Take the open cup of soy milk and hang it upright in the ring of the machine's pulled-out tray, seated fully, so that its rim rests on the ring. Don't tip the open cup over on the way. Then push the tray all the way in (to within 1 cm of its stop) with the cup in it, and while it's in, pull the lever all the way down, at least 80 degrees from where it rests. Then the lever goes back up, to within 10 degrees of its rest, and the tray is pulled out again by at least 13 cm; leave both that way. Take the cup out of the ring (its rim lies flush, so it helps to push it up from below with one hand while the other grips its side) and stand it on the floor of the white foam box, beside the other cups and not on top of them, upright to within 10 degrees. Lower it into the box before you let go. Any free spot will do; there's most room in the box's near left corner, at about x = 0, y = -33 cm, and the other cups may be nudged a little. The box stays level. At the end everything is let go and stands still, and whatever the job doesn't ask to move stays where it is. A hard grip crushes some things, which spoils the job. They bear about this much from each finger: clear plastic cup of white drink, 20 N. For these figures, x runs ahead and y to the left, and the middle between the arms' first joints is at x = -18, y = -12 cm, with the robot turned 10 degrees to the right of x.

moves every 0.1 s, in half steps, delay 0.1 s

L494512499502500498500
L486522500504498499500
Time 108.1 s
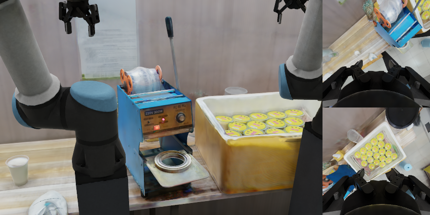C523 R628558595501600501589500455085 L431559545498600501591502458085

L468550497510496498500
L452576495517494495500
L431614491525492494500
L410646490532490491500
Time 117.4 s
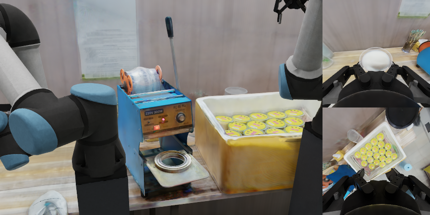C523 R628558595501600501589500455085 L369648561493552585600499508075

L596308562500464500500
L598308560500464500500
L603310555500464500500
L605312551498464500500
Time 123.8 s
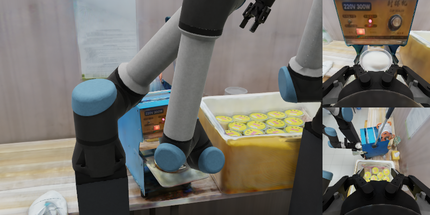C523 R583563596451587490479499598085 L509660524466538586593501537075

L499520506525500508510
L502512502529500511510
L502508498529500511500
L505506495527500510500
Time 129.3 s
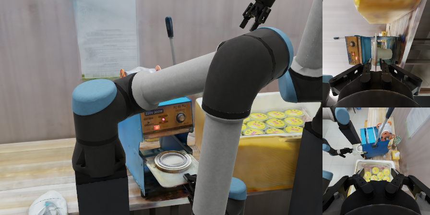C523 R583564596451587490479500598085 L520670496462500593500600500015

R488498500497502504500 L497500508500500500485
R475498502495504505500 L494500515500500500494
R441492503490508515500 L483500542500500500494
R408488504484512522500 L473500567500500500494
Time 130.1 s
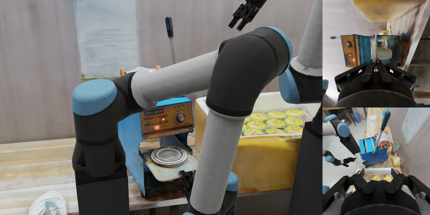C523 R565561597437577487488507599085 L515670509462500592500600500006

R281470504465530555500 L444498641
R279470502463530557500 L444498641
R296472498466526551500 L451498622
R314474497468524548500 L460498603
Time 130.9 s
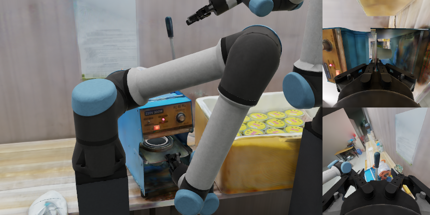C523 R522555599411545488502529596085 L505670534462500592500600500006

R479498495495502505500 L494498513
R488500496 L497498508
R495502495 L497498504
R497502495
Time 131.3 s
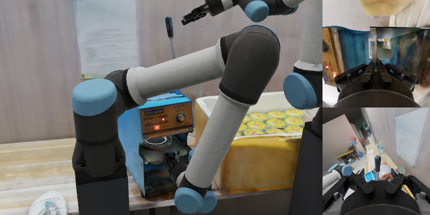C523 R519555599410542489503531595085 L505670536462500593500600500006

R498500498
R498500498
hold
hold
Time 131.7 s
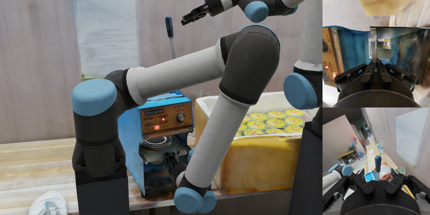C523 R519555598410542488502531595085 L504670536462500593500600500006

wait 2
R490506500500500500470
R478510499500500500470
R454522497500500500470
R430532495
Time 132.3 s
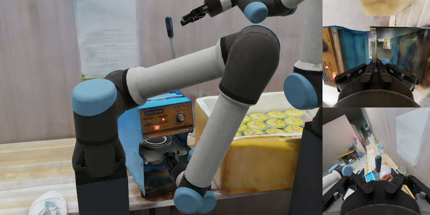C523 R518556598410542488502532595072 L504670536462500593500600500006

R424534494500500500483
R422534494
R444522485504496501474
R466510474510492502474
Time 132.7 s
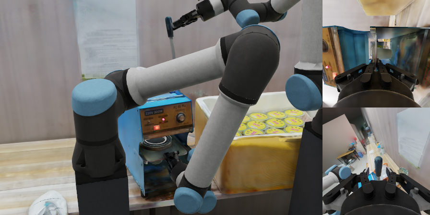C523 R509561597410542488502532595055 L504670536462500593500600500006

R494494446521480505474
R518482422531468507490
R541476383547452511487
R558474351558438517500
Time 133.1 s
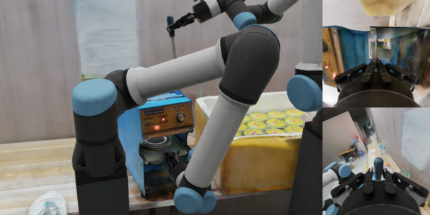C523 R508560590411542483493523597029 L504670536462500593500600500006

R567484328567430523500
R575494315573424528500
R579512308574422532500
R581528304575420536500
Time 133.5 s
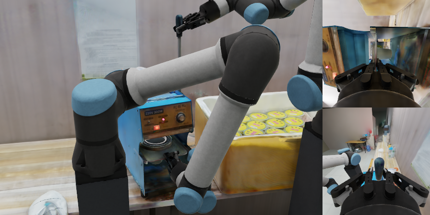C523 R516559570414541469464494593029 L504670536462500593500600500006

R584550299575418540500
R587572291572414544500
R588600289570412547500
R590624285567408551500
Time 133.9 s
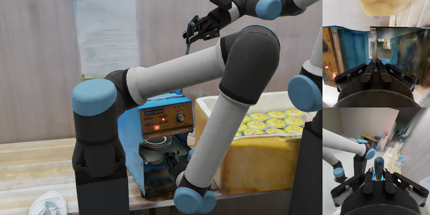C523 R525564549420540455441464573029 L504670536462500593500600500006

R590652289563408552500
R589676295558406554500
R582692312552410553500
R575700334545414552500
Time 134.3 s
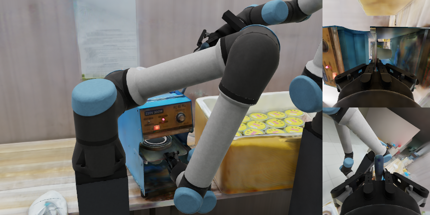C523 R533579529431539439431439540029 L504670536462500593500600500006

R561682366536428544500
R548656398527444537500
R533618432520462527500
R523588455515474521500
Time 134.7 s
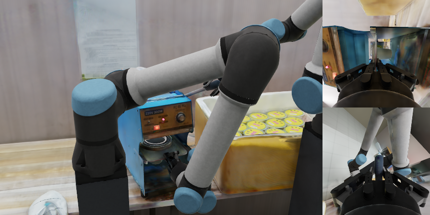C523 R540600513443537427437423510029 L504670536462500593500600500006

R516556472510484512500
R511536483507492507500
R508520489504496503500
R507512493
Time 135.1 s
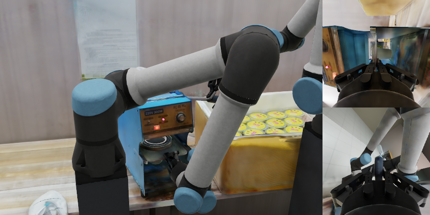C523 R541606511445537425441419504029 L504670536462500593500600500006

R505508495
R505506495
R505504497
R505504497
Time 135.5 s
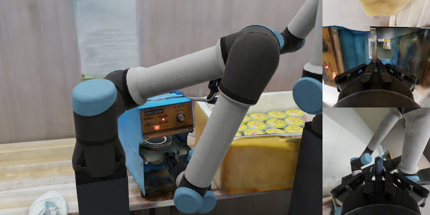C523 R541607510445537425441419503029 L504670536462500593500600500006

R505504497
R505504497
R505504497
R505504497
R505502497
R505502497
R505502497
R505502497
R502492502499500496500
R501480506495504493500
R495448519490512484500
R489418533485520479500
R477378559478536470500
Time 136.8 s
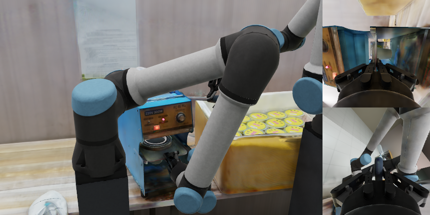C523 R541603511444537426438422507029 L504670536462500593500600500006

R467346582475550466500
R454328612468562461500
R444320635464570458500
R437326658456576457500
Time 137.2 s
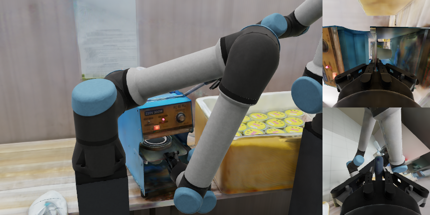C523 R536586522435538434431434529029 L504670536462500593500600500006

R430336673450580456500
R424358687442582455500
R423376694438584456500
R420402698432584459500
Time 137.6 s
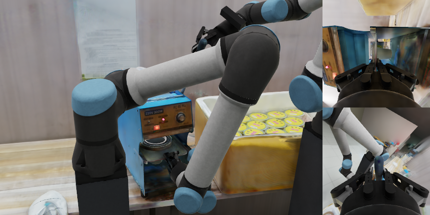C523 R528568542424540449436456563029 L504670536462500593500600500006

R420420704427586460500
R417442710423588462500
R414460715418590465500
R413480717418590467500
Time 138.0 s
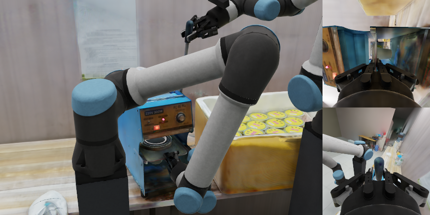C523 R519560562416541463454484587029 L504670536462500593500600500006

R413496717418590471500
R423508696425580476500
R432516674434572482500
R454514639449556488540 L504498490
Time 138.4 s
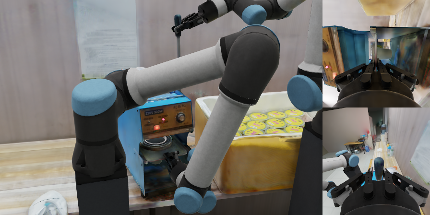C523 R510559584412542479484515597029 L504670536462500593500600500006

R476508602465542492540 L507498481
R508494566478526497540 L520498452
R536482544488514498540 L530498428
R562468532494508499540 L540498401
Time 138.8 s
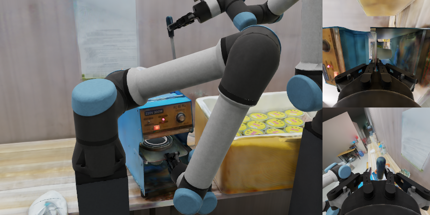C523 R508561595410542487500530595057 L506670533463500593500600500006

R583458525498504500528 L549498380
R582458519500502500516 L553498367
R575462514500502500516 L556498359
R553474508500502500506 L557498357
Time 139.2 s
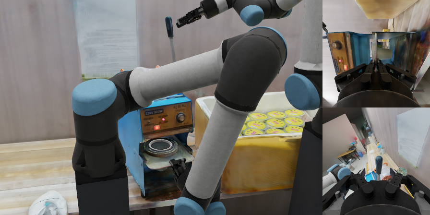C523 R517556598410542488501531595084 L511670519463500593500600500006

R534482505 L556498359
R520490503 L549498378
R510494502 L543498395
R506496501 L533498420
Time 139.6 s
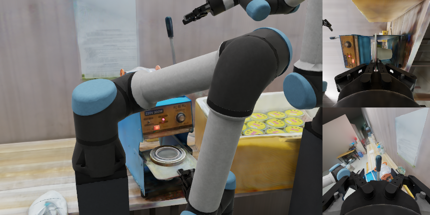C523 R521554598410542488502531595085 L517670504463500593500600500006

R504498503 L526498439
R504498503 L517500458
L513500472
L509500481
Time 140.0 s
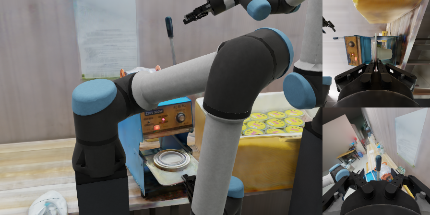C523 R521554598410542488502531595085 L520670498463500593499600500006

L506498487
L505498491
L503500492
L503500492
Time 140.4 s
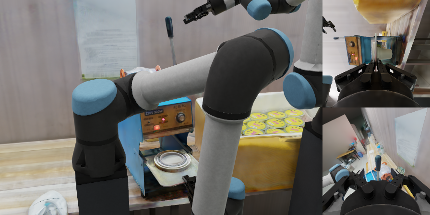C523 R522554598410542488502531595085 L520670497462500593500600500006

L503500494
hold
hold
hold
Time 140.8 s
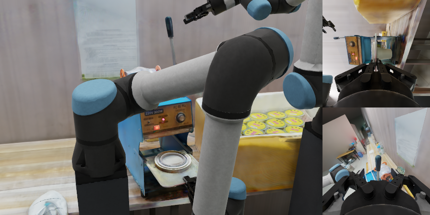C523 R522554598410542488502531595085 L520670497462500593500600500006

hold
hold
L500500500500500500521
L500500498500500500521
R499508492 L509500481500500500521
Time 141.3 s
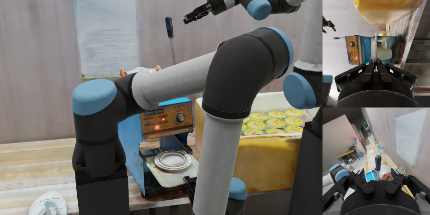C523 R522554598410542488502531595085 L520670496462500593500600500006

R503516482500504498500 L516500464500500500521
R508538461503510494500 L524510437496502514514
R514558439504518488500 L531522418492502527500
R522584410507526483500 L521552432478506561500
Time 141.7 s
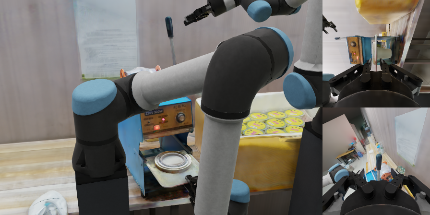C523 R522557596411544490505531595085 L523670491463500593498600499027

R528606387507534479500 L509576453467508594500
R533622369508540475500 L493602481458510625500
R536632358508544475500 L483618503451512648500
R539638354508544475500 L470622534449514656500
